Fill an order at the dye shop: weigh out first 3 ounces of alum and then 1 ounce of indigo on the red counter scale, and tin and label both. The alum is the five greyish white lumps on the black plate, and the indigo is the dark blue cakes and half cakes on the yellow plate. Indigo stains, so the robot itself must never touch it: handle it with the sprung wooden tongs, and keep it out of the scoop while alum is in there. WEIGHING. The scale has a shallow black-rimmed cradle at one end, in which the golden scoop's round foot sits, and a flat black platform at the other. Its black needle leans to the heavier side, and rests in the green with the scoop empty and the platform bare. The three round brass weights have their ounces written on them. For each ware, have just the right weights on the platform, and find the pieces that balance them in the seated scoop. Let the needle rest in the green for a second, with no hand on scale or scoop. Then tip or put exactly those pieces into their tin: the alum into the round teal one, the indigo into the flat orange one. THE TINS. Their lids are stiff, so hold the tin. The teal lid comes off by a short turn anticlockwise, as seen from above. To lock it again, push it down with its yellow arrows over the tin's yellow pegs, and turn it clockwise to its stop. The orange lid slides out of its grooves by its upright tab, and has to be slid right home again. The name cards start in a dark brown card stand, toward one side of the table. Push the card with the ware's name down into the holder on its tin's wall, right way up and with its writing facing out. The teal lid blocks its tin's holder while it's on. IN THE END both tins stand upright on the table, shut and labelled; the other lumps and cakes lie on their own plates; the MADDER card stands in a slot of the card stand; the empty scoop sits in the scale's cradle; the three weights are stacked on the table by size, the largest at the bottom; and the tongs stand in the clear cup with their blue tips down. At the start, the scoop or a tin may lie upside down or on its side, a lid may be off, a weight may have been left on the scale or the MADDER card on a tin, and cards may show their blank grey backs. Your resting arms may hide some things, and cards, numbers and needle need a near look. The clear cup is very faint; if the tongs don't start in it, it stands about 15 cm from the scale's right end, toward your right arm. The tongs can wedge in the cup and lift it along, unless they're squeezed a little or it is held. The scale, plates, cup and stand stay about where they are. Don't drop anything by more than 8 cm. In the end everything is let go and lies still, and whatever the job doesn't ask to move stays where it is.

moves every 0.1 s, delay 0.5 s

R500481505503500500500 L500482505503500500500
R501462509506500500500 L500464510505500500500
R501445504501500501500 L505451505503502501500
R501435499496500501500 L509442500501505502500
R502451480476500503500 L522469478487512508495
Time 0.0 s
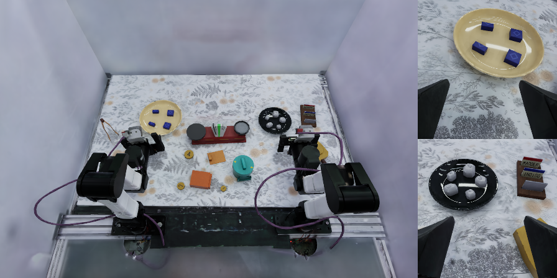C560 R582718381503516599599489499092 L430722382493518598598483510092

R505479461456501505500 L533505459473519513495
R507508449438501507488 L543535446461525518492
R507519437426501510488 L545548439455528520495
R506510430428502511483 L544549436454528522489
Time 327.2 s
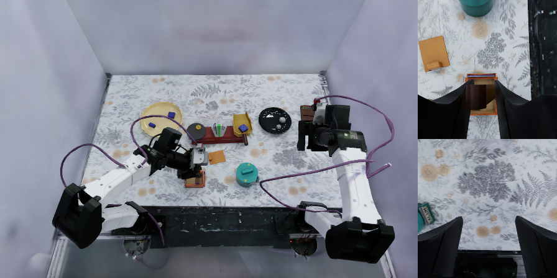C560 R585695358498583556600501501069 L490713337579561499498502400027

L492519506500497507500
L492519506500496507496
L495511505501497505489
L499499506503498501492
L501496505
L501495505
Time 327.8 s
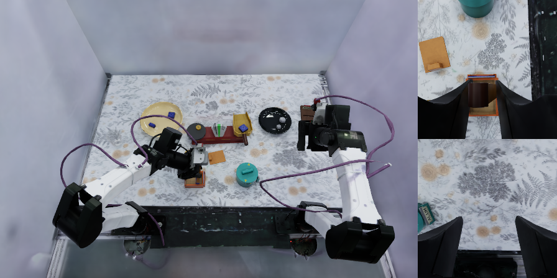C560 R585695358498583556600501501069 L489715337578562499498501400039

L502495504
L502495503
L502495503
L502495502
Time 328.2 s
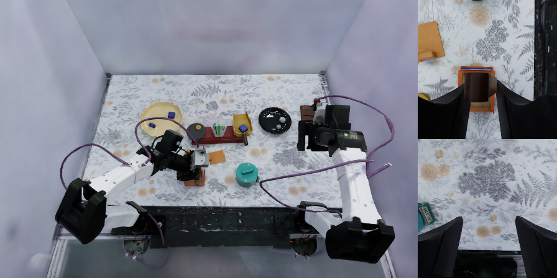C560 R585695358498583556600501501069 L487719337575566500500499400029

L502496501
L502495501
L503496501
L502496500
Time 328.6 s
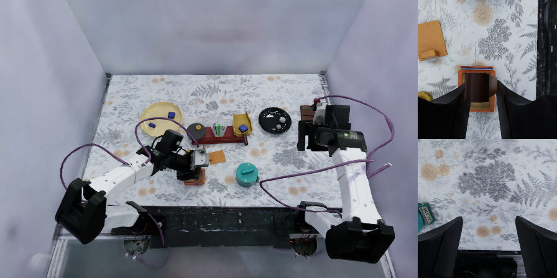C560 R585695358498583556600501501069 L487719338574567501501501400029

L502497500
L502497500
L502498500
L502498500
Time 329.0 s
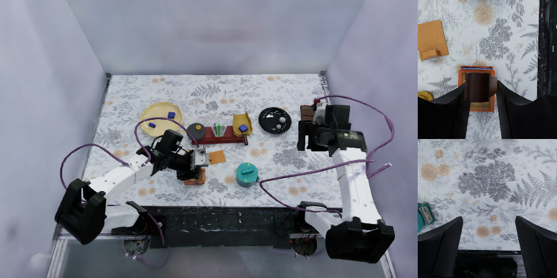C560 R585695358498583556600501501069 L487718338575567502501501400029

L502498500
L502498500
L502498500
L501498500
L501499499
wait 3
L501497501
L502492503501501499500
L502489503
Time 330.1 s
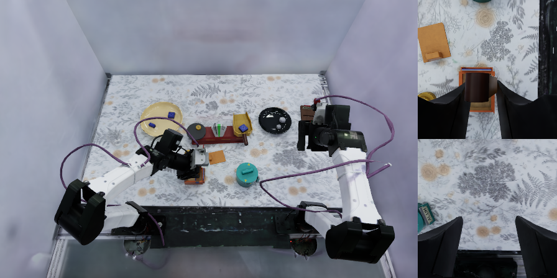C560 R585695358498583556600501501069 L488718338575566502501502400029

L501490501
L498494498
L496496496
L496495494
L496493494
